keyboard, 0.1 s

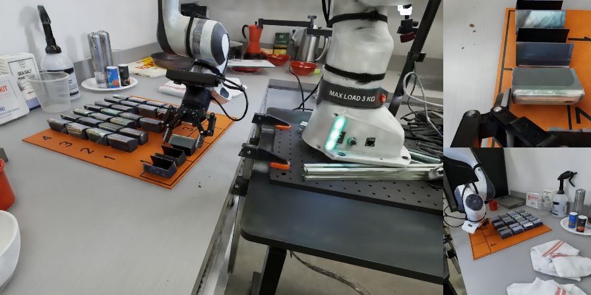R -90 334 582, -25 69 -68, -94 1 35, 88. Camera 350, 3 50 87, 100 -5 0

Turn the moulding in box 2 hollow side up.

> r1 i3 l2
